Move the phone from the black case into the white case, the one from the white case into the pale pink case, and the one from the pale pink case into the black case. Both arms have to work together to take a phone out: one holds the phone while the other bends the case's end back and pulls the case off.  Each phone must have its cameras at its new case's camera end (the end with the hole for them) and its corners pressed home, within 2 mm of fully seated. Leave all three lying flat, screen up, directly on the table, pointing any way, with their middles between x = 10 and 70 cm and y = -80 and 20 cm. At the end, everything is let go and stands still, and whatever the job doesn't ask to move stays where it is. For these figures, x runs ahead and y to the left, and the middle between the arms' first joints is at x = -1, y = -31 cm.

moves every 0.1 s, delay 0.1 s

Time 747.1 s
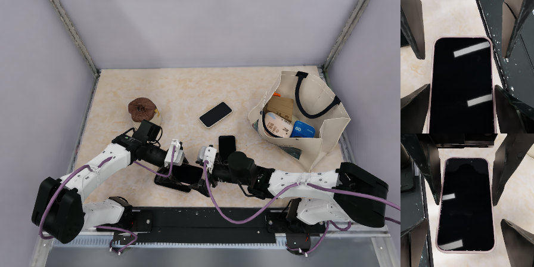C560 R487702325406525522524503597086 L481707326585547477475499403075

R496494503
R496493503
R497494503
R498495503
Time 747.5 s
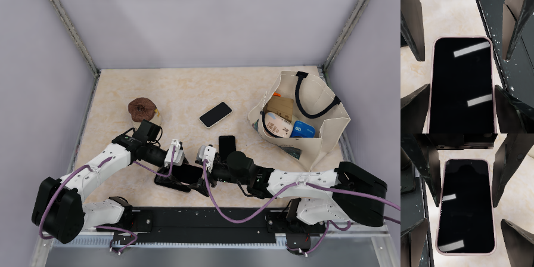C560 R486701325406524522524504597086 L481707326585547477475499403075

R499498502
hold
hold
hold
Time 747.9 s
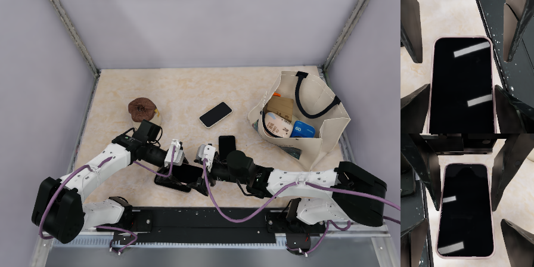C560 R485700325405523523524504597086 L481707326585547477475498403075

hold
R501503501500501500487
R501506502500501500487
R501509502500501500491
R502511501
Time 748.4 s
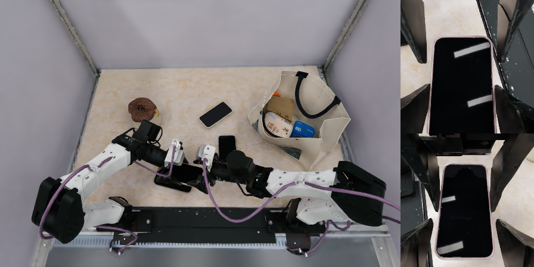C560 R485700326405523523525504597074 L481707326585548477475498403075

R503510500
R504509499
R505510498
R505511497
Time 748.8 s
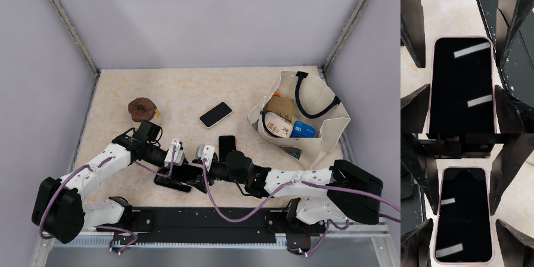C560 R484700326405521523525503597074 L481707326585548477475498403075

R506511497499500497500
R506512497498500497500
R505510498499500497500
R503506499
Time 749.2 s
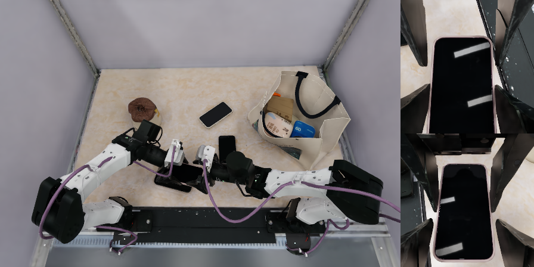C560 R485702326405522523525503597074 L481707326585548477475498403075

R501503499
hold
hold
R501502500
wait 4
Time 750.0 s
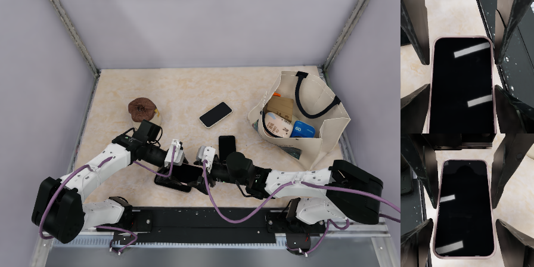C560 R485703326406523523525504597074 L481707326585548477475498403075

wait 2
R500501500
R501503499
R501506499
R501507499
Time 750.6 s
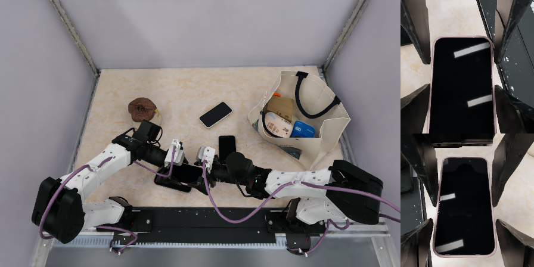C560 R486704325406524523525504597074 L481707326585548477475498403075

R501508499
R502510499
R502512499
R503514499
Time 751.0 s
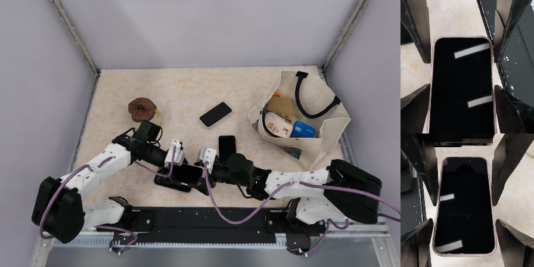C560 R486704325405522523525503597074 L481707326585548477475498403075

R503514498
R503513498 L501498499
R503513498498499497500 L502498499
R503513498498499497500 L502498499
